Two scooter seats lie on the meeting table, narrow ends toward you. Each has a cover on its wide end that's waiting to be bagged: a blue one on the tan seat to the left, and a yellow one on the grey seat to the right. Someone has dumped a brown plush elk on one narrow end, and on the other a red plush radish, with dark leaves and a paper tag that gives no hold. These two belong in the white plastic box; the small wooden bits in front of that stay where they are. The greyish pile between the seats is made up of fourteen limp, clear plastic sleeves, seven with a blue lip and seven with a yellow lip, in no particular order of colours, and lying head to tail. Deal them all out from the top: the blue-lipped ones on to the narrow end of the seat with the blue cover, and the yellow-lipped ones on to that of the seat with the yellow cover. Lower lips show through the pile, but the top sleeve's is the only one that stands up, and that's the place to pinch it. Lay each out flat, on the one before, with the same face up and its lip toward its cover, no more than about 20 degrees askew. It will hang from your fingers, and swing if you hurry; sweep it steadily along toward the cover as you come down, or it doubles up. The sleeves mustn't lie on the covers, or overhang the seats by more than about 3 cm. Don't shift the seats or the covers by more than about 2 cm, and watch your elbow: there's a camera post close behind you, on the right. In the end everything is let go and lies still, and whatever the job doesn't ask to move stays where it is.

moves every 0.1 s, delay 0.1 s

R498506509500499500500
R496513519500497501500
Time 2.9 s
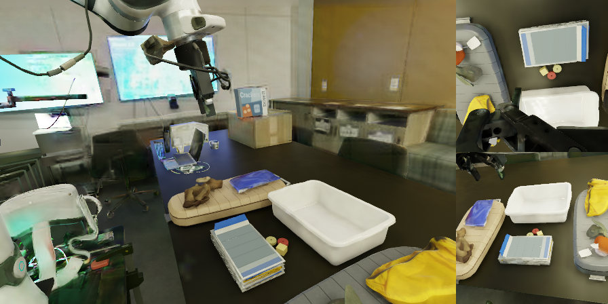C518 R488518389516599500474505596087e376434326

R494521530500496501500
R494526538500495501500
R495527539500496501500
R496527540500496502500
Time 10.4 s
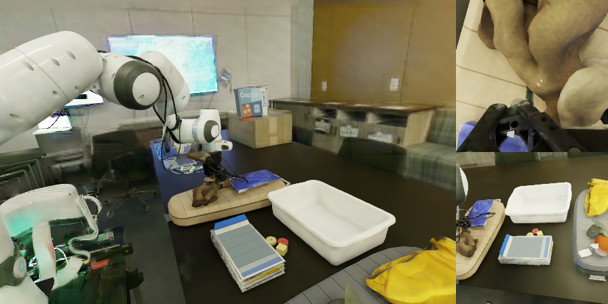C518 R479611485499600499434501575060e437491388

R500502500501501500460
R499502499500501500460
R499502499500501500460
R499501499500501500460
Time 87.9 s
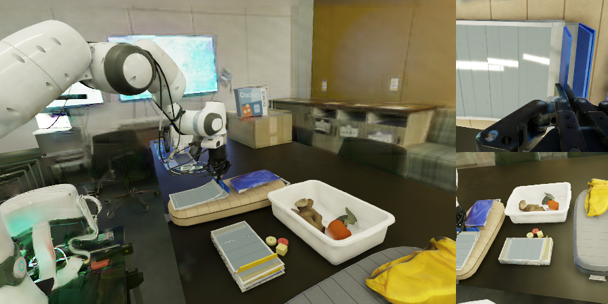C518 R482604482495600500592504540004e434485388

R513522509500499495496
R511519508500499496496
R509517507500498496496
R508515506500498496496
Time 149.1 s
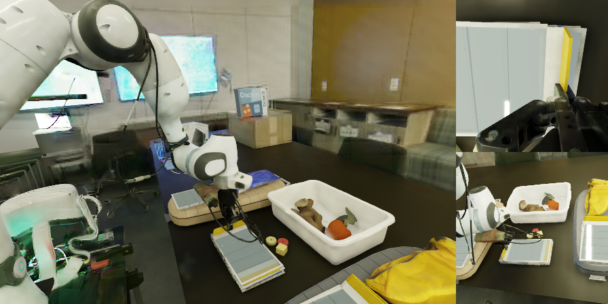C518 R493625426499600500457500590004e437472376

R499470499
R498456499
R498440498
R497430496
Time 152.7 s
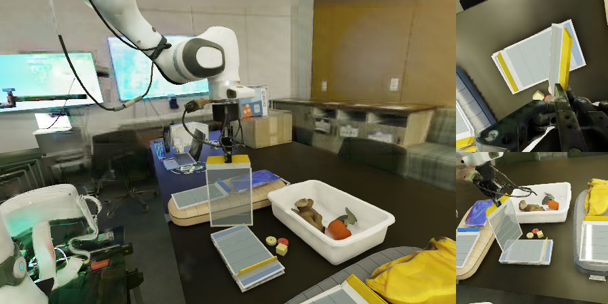C518 R497553407498600495504505600004e411438345

R494487449497518504496
R494490449497518504496
R495491450497518504496
R495492450497518503496
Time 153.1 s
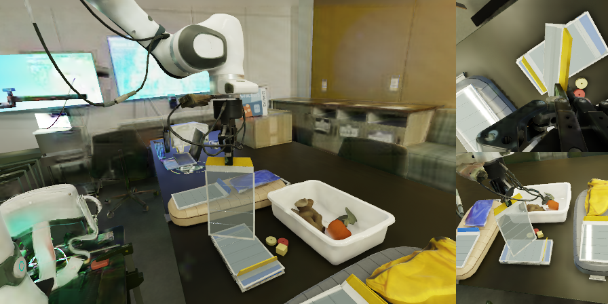C518 R498550392495600493523508597004e408436339

R495492450497518503496
R495491450497518503496
R495491450498518503496
R495491451498518503496
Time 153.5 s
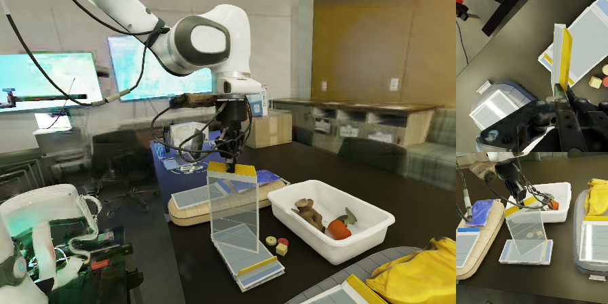C518 R499550378493599492541510591004e406435334

R495491451498518504496
R495491452497518504496
R495491452497518503496
R496491453497517503496
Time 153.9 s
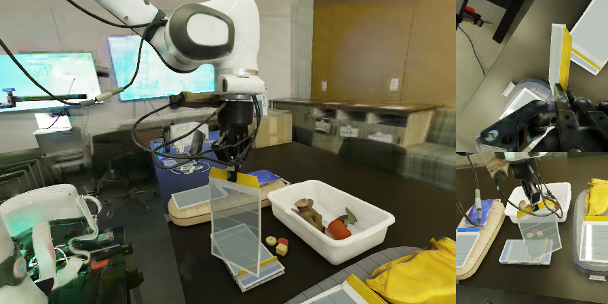C518 R500549363490599491557513581004e404434330

R496491453498517503496
R495490452498518503496
R496490452498518504496
R495490453498518504496
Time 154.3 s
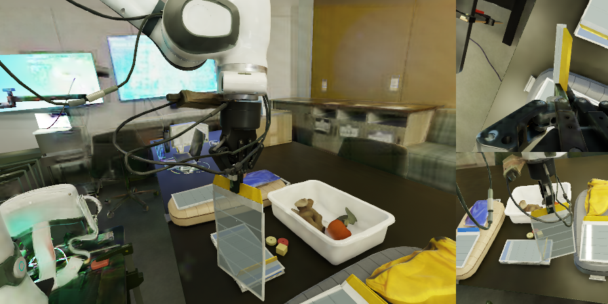C518 R501548349488599491571515568004e403434327

R497491454498518504496
R498491454498518503496
R502494455498518503496
R505495455498518503496
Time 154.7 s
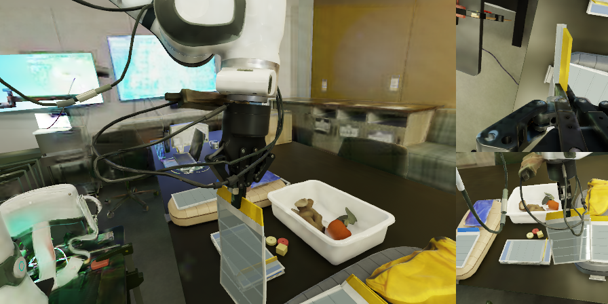C518 R502548334485599492583517553004e402434325

R512501459498517504496
R519506462497516504496
R527515472498511503496
R534522481499507502496
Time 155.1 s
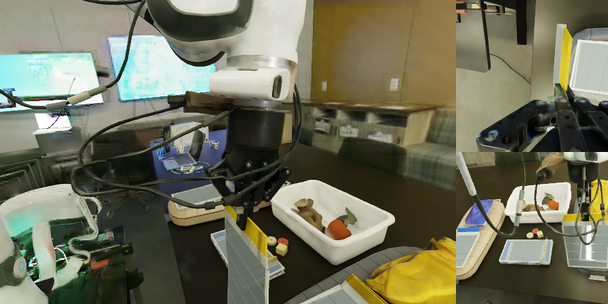C518 R504549321484598493591518538004e405434324

R540528493501504500496
R544532501
R545533507503500499496
R545533510504498499496
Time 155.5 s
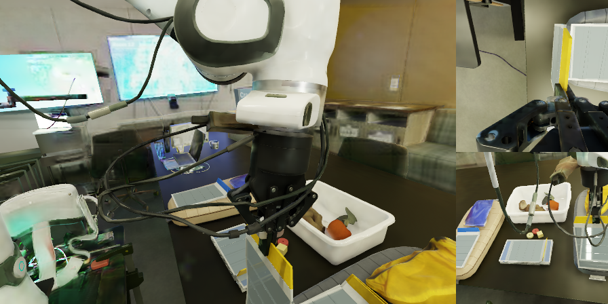C518 R512557317484598492593517532004e415437328

R545533513504498499496
R543534514504498499496
R543535515504498499496
R543535516504498498496
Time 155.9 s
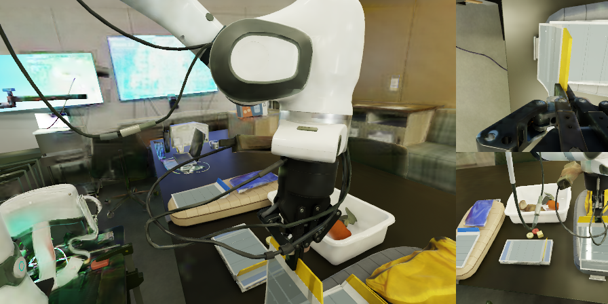C518 R522566320487599493594515532004e426442334

R544535516504498498496
R545535516505498498496
R544536516505498498496
R545536516505497498496
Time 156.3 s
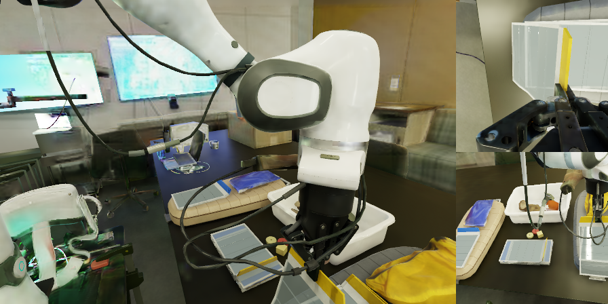C518 R532576323490599493594511532004e436449338

R545537516505497498496
R545537517505498498496
R545538517505498498496
R545539518505498498496
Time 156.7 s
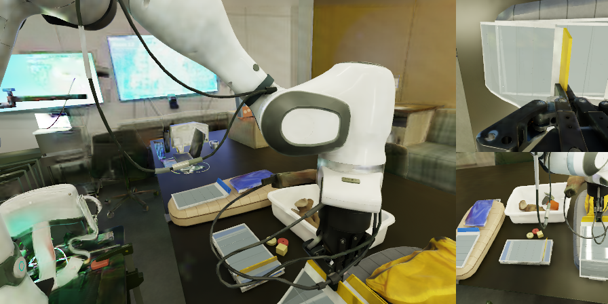C518 R542585327493600494594509533004e445457340

R545539518505498497496
R546540518505498497496
R544538517506498497496
R541535516506498498496
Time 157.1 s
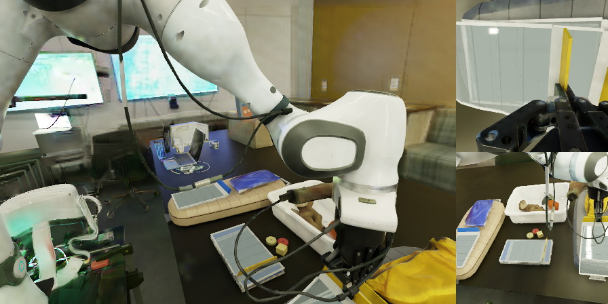C518 R551595330496600495594506533004e453466342

R536531515506498498496
R527523512505498499496
R523520511505499499496
R521517511505499499496
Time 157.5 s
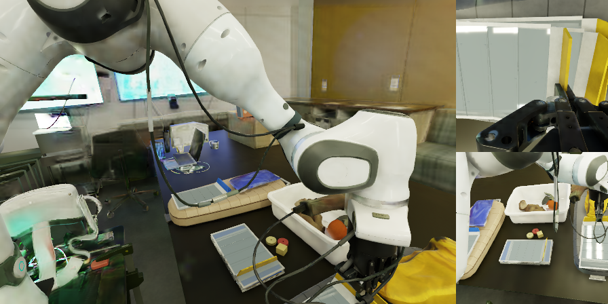C518 R559602332498600495594504534004e458475343

R519516511505499499496
R517516510505499500496
R516516510506499500496
R515516510506500500496
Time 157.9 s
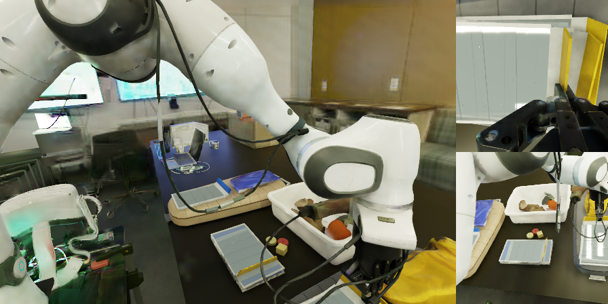C518 R562604333499600495594502534004e460478343

R514516510506500500496
R513515510505500500496
R511513509505499500496
R509511509505499500496
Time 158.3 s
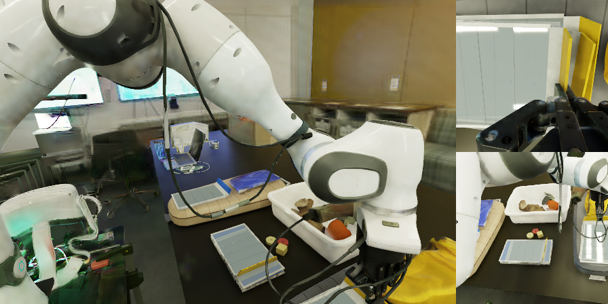C518 R565606334500600496594501534004e461481343

R507510508505500501496
R506509507505500501496
R505509507505500501496
R505509507505500501496
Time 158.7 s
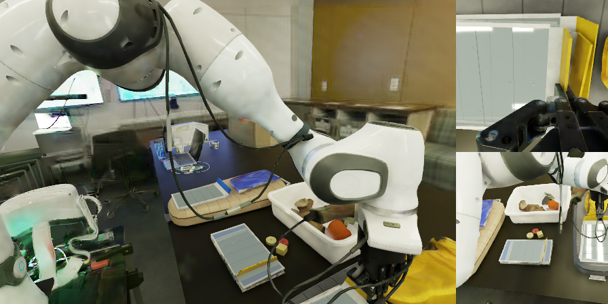C518 R566607334500600496594501534004e462482343

R503508506505499501496
R502506504503499501496
R500503503
R499500502
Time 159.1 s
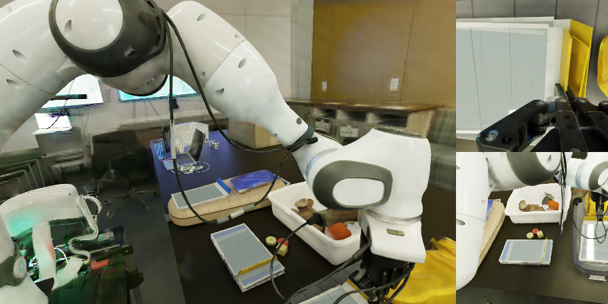C518 R567609336501600500594499534004e463484342

R498498502
R498497501
R497498500
R497499500
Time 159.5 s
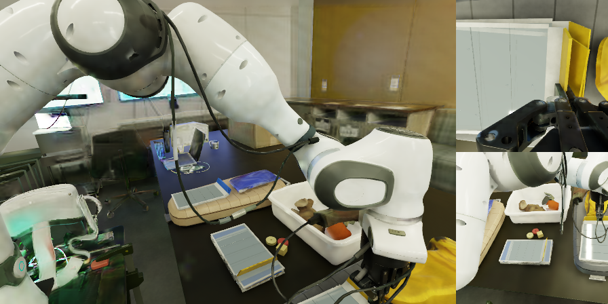C518 R567609336500600500594500535004e463485341

R497499500
R497499500
R498499500
R498499500
R498499500
R498499500
R498499500
R498498500500500500520
